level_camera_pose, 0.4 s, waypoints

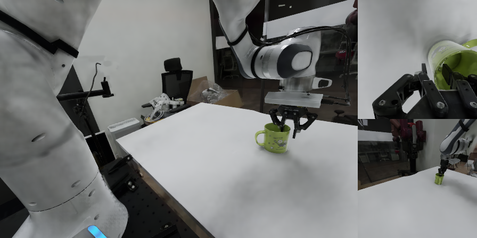R 370 320 483, 0 100 0, -68 0 73, 35. Camera 399, -6 38 92, 99 15 0
R592580371500600500432500573035

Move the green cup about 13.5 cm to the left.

R592580371500600500432500573040
